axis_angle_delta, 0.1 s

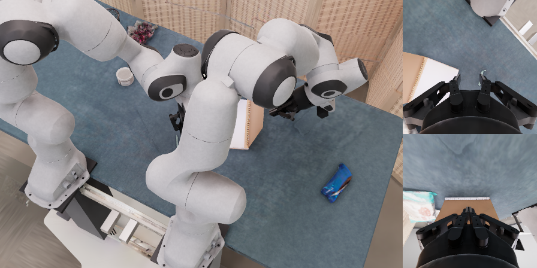R 460 -314 110, -22 60 -77, -94 -34 0, 1. L 266 -97 110, -14 -11 -98, -69 72 2, 50. Camera -355 -447 1271, 46 23 -86, 45 -89 0

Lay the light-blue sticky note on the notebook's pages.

right rotation: 0.37 -0.51 0.78 0.1; gripper: 0.0
left position: -1.3 3.4 -1.8; rotation: 0.31 -0.58 -0.75 9.8; gripper: 4.9
